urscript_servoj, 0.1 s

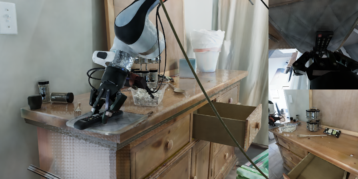R joints 22 24 25 -122 42 156 -92, 413 484 311, -8 50 -86, -99 -16 0, 42. Camera -231 906 547, 74 -65 -19, -66 -75 0
servoj([0.3768, 0.4163, 0.4277, -2.1366, 0.7265, 2.7268, -1.6047])
rq_move(133)

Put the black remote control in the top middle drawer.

servoj([0.3578, 0.3036, 0.4135, -2.1616, 0.6986, 2.6289, -1.5554])
rq_move(251)
